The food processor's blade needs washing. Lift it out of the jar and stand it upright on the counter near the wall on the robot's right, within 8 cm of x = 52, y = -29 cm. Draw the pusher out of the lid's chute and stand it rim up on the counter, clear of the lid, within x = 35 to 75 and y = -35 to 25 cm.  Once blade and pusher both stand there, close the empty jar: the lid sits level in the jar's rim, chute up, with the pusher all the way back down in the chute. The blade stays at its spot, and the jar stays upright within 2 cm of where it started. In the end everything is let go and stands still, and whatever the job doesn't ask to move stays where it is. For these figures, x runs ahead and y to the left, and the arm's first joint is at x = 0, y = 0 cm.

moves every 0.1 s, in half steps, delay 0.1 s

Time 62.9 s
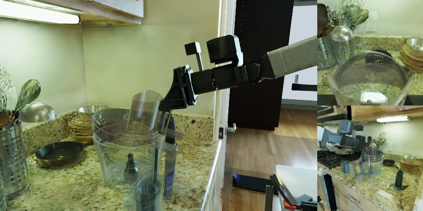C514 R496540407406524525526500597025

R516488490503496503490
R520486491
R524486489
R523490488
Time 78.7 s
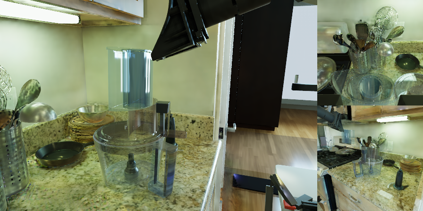C514 R492501367408533522527510596019

R510466583493494499490
R507482565494488501490
R499484533495484503490
R495472535497484510490
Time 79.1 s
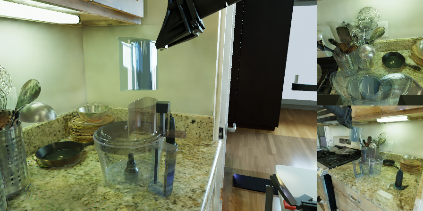C514 R494501384411539524531513594019

R495460545499486514490
R496448562499488517490
R497446552502492517490
R495458550502490517490
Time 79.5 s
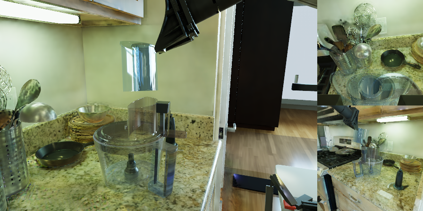C514 R494501396411540522530517594019

R496470543501488514490
R493474543501488514490
R493472541501490514490
R495480522504492514490
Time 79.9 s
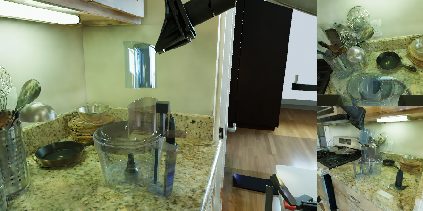C514 R494503406410540519529520593019

R494482501506490515490
R495484491507490516490
R494480488509492518490
R499462489512494520490
